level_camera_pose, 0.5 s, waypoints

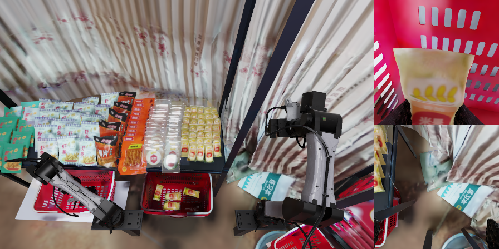R 380 663 428, -2 89 46, 100 1 1, 94. L -494 1225 290, 26 96 -11, -4 13 99, 36. Camera 1415, 2 83 56, 100 -2 0
R595666357498589546600501501094 L377806322526596489496513599036

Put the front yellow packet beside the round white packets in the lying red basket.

L379812324528596490499511599033
